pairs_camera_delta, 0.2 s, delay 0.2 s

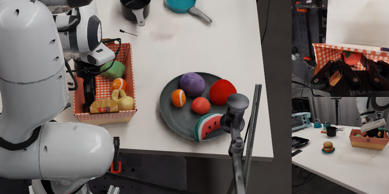R -162 30 1294, 4 87 50, -8 -49 87, 48. Camera 1107, 0 -58 -81

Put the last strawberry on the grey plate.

position x=+2 y=-83 z=-52 rotation rx=-0.2 ry=-0.4 rz=-0.5 grip=-40
